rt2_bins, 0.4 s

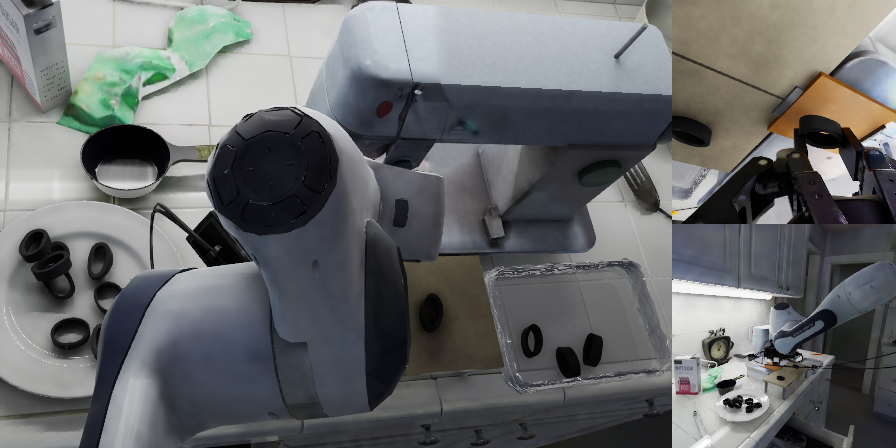R 728 -9 114, 29 -42 -86, 83 55 1, 31. Camera 457 198 709, 41 -27 -87, -12 -96 25

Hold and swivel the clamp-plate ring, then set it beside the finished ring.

0 128 128 122 127 128 130 254
